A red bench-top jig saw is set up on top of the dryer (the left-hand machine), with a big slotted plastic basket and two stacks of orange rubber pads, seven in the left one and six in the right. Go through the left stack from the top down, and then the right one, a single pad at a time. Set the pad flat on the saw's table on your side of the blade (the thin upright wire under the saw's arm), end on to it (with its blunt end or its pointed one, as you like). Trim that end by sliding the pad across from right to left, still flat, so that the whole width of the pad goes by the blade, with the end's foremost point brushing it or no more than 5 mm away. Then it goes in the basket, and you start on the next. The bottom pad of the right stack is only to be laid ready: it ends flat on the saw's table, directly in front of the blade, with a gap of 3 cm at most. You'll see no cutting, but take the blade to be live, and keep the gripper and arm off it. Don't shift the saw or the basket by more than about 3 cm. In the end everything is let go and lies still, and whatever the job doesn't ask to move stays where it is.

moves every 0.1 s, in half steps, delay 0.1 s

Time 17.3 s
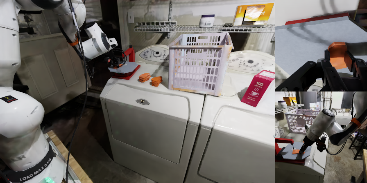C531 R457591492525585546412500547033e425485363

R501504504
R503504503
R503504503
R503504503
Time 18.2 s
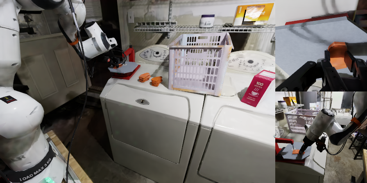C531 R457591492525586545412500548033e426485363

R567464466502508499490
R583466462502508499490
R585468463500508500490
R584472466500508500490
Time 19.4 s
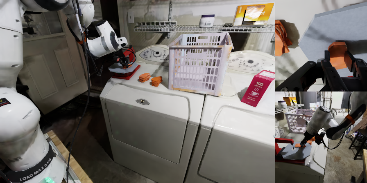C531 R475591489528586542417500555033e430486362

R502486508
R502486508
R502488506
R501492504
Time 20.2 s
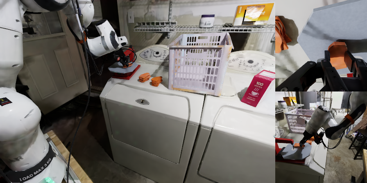C531 R476589490528586543416500555033e430486362

hold
R497500497
R499500496
R499500496
R499500496
R499500496
R497504488
R493506483
R493506483
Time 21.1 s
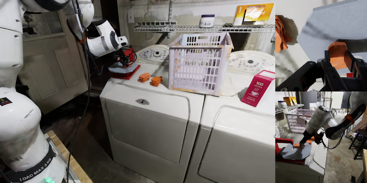C531 R476589490528585544416500554033e430486362

R494502487
R495498491
R496496495
R496498495
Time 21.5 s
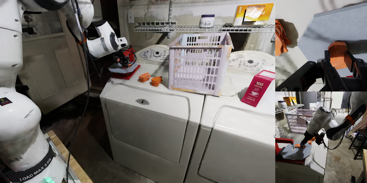C531 R475590489528586544416500554033e430485362

R497498497500500500490
R497500497
R498502499
R498502499
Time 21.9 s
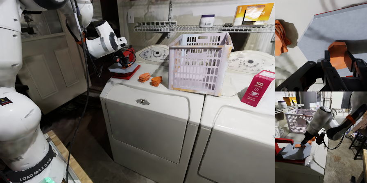C531 R474590488528586544416500554033e429485362

R496504501
R496502501
R496502501
R496504501
R498504501
R498504501
R498504501501500498490
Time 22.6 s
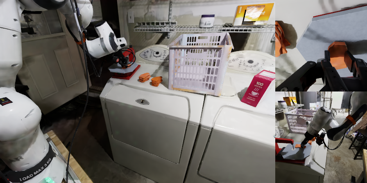C531 R474591488527586544416500554033e429485362

R499504502
R499504502
R491504505500500500490
R485506506
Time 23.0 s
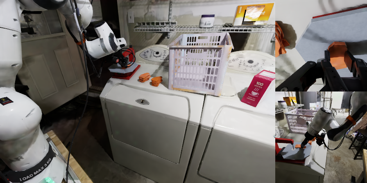C531 R473591488527585544415500553033e429485362

R479506508500498500490
R474506510
R472506512
R472506510500498500490
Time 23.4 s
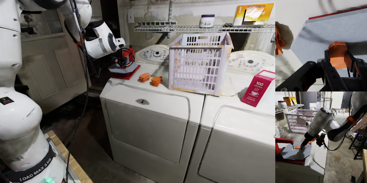C531 R471591489527586544414500552032e428485362

R472506510
R474506510500498500490
R474506510
R472506510500498500490
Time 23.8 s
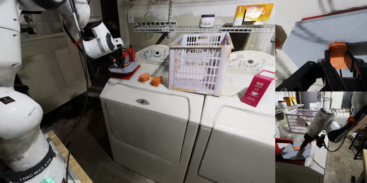C531 R467591490526586545413500550032e427485362

R470506511
R470506511
R468506511500498500490
R462506513
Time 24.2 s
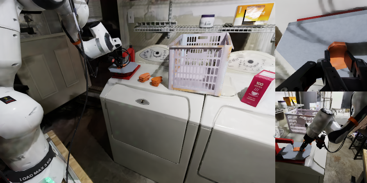C531 R464591491525585545413500549032e427485363

R460506513
R461506515500498500490
R466506514
R476506511
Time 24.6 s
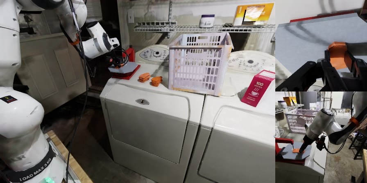C531 R460591492525585546412500547032e425485363

R488506508
R497506505
R501506504
R501506504
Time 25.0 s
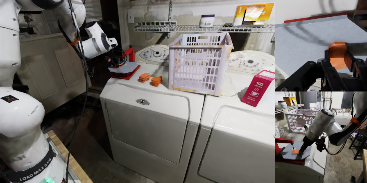C531 R457591493524585546411500546032e425485363

R501506504
R503506503
R503506503
R503506503
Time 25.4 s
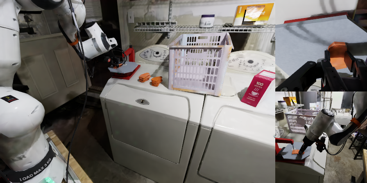C531 R457591493525585546412500547032e425485363

R503506503
R501506504
R501506504
R501506504
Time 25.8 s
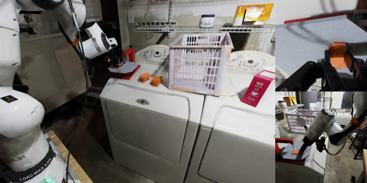C531 R457591493525585546412500547032e425485363

R501506504
R501506504
R501506504
R499494496
R496484487
R499464467498496501490
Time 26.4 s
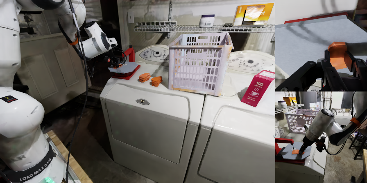C531 R457591493525585546412500547032e425485363

R502446448498494499490
R517418422495486497490
R530396402492480494490
R550376392491474490490
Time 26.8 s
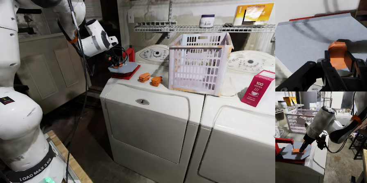C531 R459587490523586545411500545032e425483359

R566364388490468486490
R582358393489462484490
R594356400489456482490
R608356411490450480490
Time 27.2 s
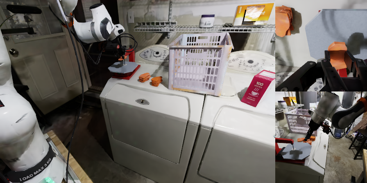C531 R472570479522587544406507532032e423476347

R615356423490448478490
R628358438491444477490
R635360447491442477490
R643368455493440477490
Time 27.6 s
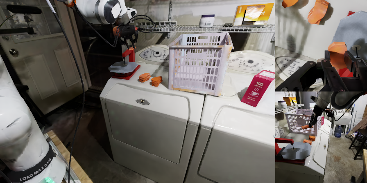C531 R491550468521588543402519508032e421474339

R649374461493440475490
R656386472493438475490
R663398480493438475490
R667414488493438475490
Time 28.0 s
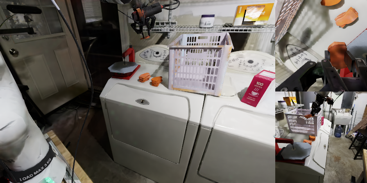C531 R515533460520588543407531480032e427475339

R673424492492440473490
R670442499492442473490
R668454506492442471490
R660478513492446471490
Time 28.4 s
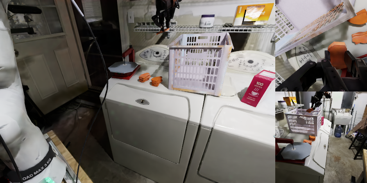C531 R540525454520589541420539455032e440481345

R654494516491448469490
R640524522487452468490
R627542528486454466490
R602572537484456467490
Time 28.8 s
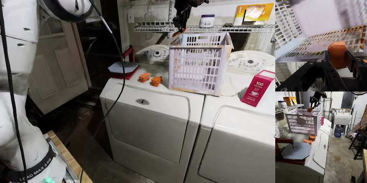C531 R560527452522589540435544438032e454492352

R583592543483458470490
R561612545480462473490
R546622551480462474490
R529632552481464476490
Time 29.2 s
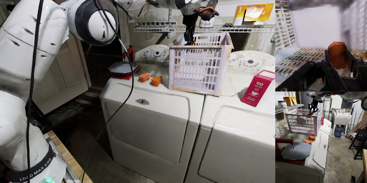C531 R575548454525591533454541421032e465508359

R520636548479466479490
R514632535481470485490
R511626524481472491490
R513602509486476496490
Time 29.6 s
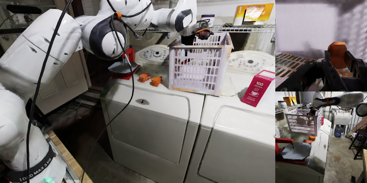C531 R577574457524594525467532411032e468519364

R515582500491480498490
R513552494496484501490
R512528490499486502490
R506500498501488502490
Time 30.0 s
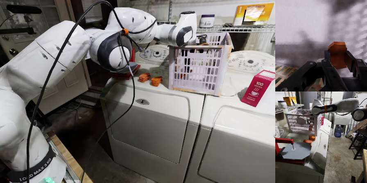C531 R579591454521596520471526408032e471527366

R501482510502490499490
R493472521504490499490
R491470526505490496490
R489472526505490496490
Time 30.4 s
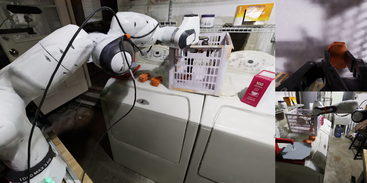C531 R581594451519596519471524407032e473530365

R491474526505490496490
R492474523506492498490
R492478517504494499490
R496486507
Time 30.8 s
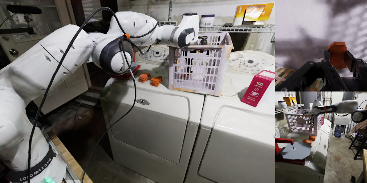C531 R580592454519596521475526407032e472530366

R498494501
R501500496
R500504494
R500504494
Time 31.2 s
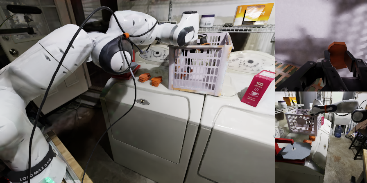C531 R579590455519596522476527407032e472530366

R499504496
R499504498
R498504499
R498502499e498494499
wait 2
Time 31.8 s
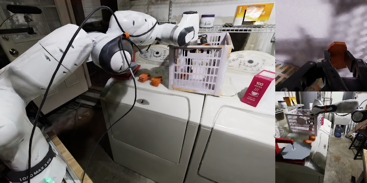C531 R580590455520596522476526406032e472530366

hold
hold
R498500501500502500531
R498500501500502500531
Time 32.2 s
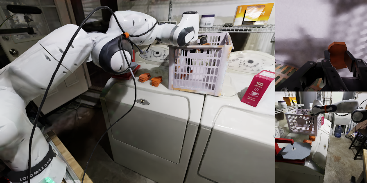C531 R580590455520596522476526406032e472530366

R498500501500502500531
R500498500500502500523
R500498500500502500515
R500498500500502500506
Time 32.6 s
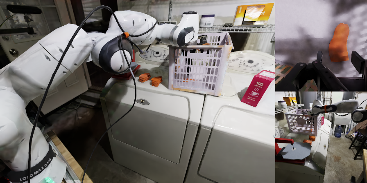C531 R579591455519596522476526406060e472530366

hold
hold
hold
hold
hold
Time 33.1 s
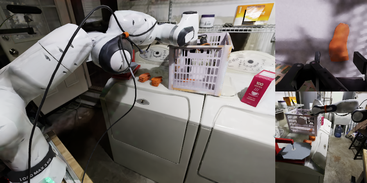C531 R579590455520596521476526407063e472530366

hold
hold
R497476511501502496500
R492452523504504493500
R486414531505508490500
